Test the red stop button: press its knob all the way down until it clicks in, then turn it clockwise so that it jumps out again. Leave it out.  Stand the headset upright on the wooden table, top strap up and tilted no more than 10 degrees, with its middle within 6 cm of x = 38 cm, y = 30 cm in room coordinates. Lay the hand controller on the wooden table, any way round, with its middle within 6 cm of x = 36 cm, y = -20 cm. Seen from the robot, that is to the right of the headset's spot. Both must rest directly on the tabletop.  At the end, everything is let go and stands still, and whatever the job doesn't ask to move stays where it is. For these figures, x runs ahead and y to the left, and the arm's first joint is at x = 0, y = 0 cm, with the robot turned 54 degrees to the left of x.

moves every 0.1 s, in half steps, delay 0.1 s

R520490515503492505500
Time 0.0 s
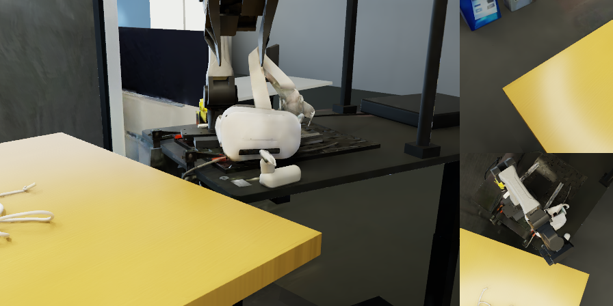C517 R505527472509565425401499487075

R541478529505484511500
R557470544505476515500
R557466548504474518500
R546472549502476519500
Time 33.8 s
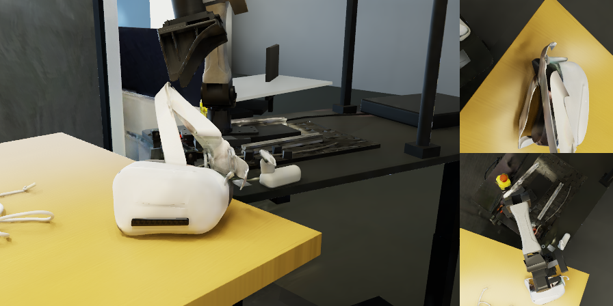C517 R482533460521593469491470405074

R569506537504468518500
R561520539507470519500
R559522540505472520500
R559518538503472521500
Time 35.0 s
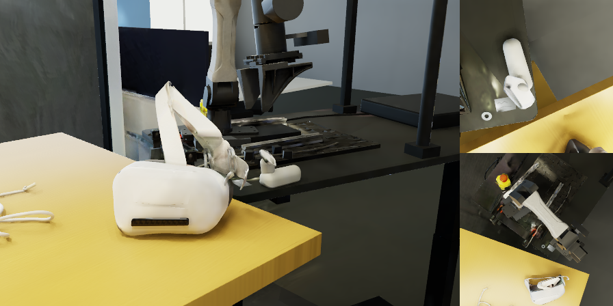C517 R516550476512599493538489408074

R539524526502484513500
R550534534504480513500
R535528527503484512500
R527530524505488511500
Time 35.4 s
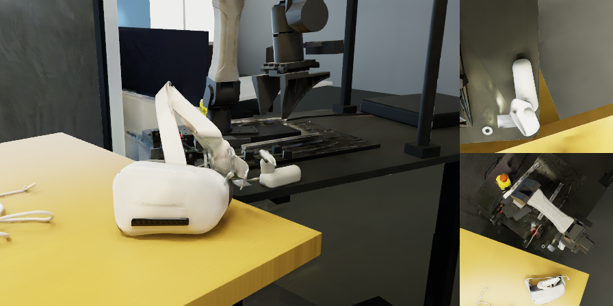C517 R524555480509600496548492413074

R523528520503488512500
R526528521503488512500
R521526521505490511500
R512518516503494510500
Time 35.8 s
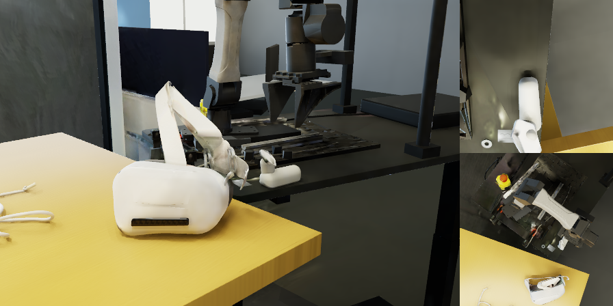C517 R529559483505600499554496416074

R508514512502494508500
R507512510501494506500
R507514510501494506500
R508514512501494506500
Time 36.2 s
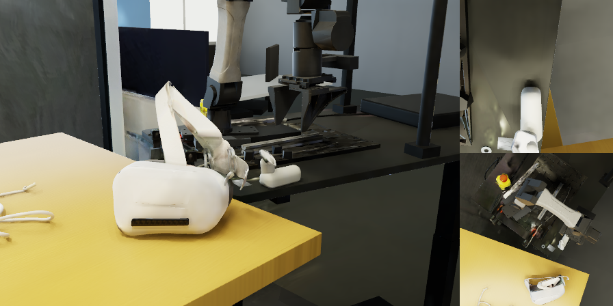C517 R531561484504600500557498418074

R506514513502494508500
R505512511502494508500
R502510508501496506500
R498506505
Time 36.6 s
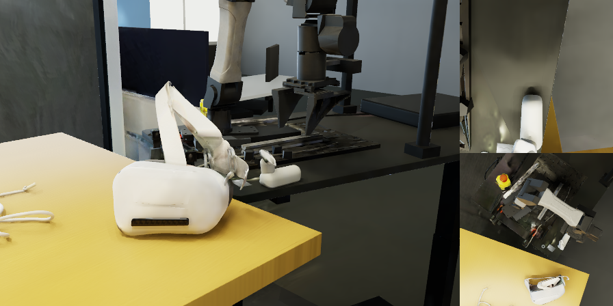C517 R533563486502600502559500419074

R495504504
R495504503
R495502503
R496500502
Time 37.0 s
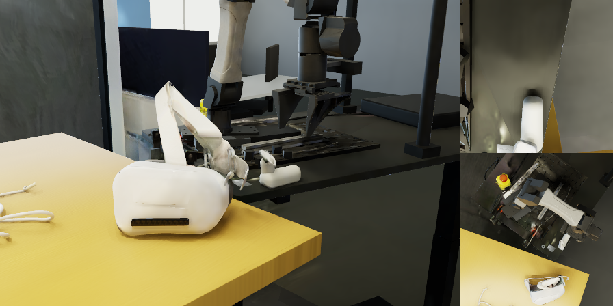C517 R533563486502600502559501420074

hold
hold
hold
hold
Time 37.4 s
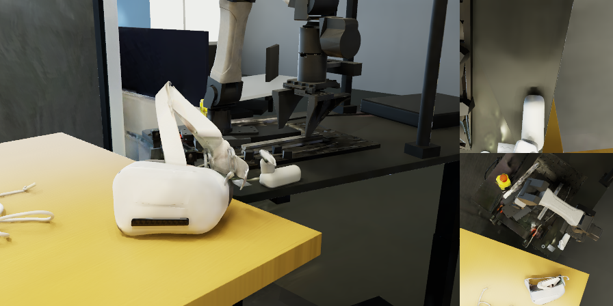C517 R533563486500600501560501420074

hold
R498520501
R496538502
R495562503
R493572503501500502500
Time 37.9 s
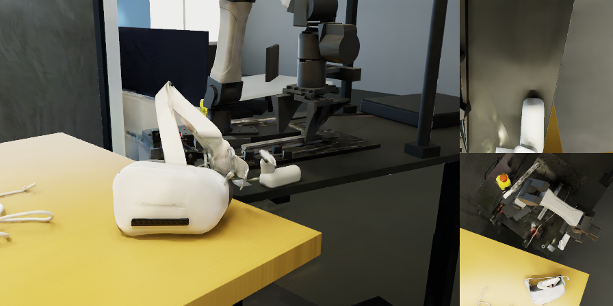C517 R533568486501600500559499420074

R491558504
R489550505
R495542498
R495542498
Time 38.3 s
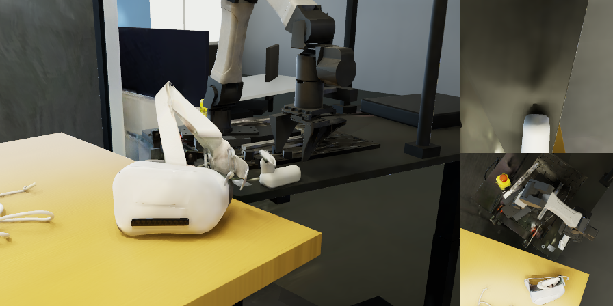C517 R532578487501600500559500420074

R492540502502500504500
R494526501
R496520497
R498516496
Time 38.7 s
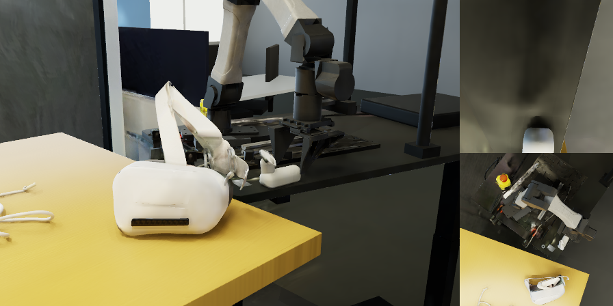C517 R531583487499600501559501420074

R498520496
R496520500
R496520500
R495520498
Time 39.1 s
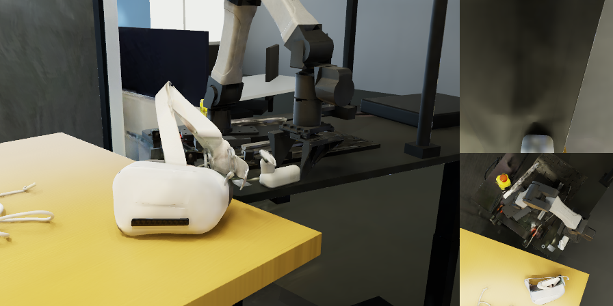C517 R531586487499600501559501420074

R496514497
R496508497
R498502496
R497502495
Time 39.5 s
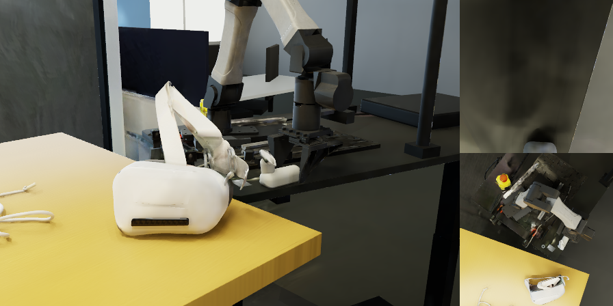C517 R531588487499600501559502420074

R497502495
R500502496
hold
hold
hold
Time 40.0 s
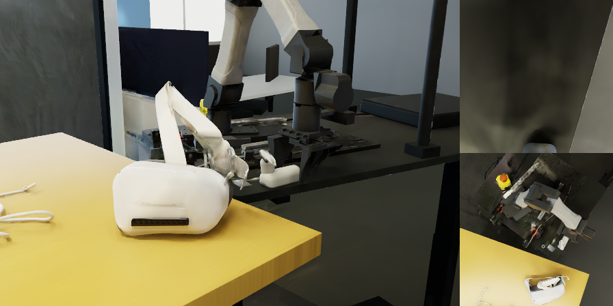C517 R531588487499600501560502420074

hold
R501498497499498498460
R501498497499498498460
R500498500500500500460
R500498500500500500463
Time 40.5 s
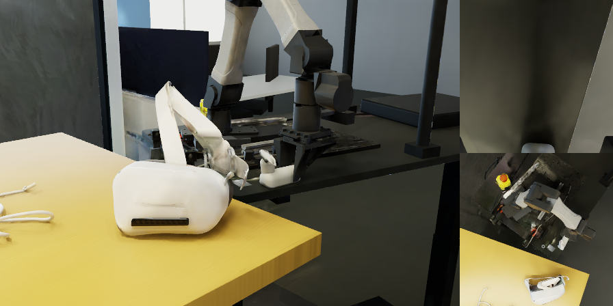C517 R531588487499600501560501420031

R500498500500500500470
R500498500500500500471
R500498500500500500471
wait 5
R498480501499504498490
R495460503499508498490
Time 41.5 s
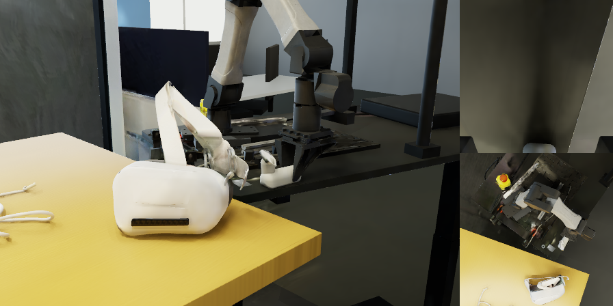C517 R531588487499600501560502420030

R483430502496514497490
R480404490490520494490
R460388482484530490490
R438386481484538490490
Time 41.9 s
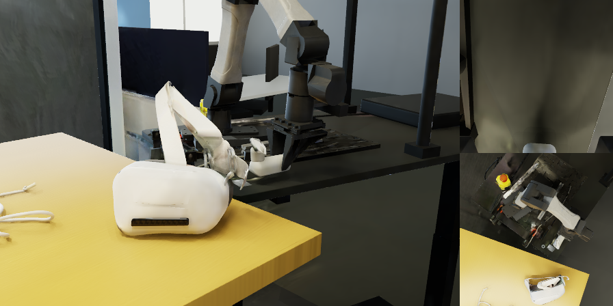C517 R524579491496600506554507416030

R424414490488540493490
R426440494488538493490
R429458496488534494490
R454470502493522495490
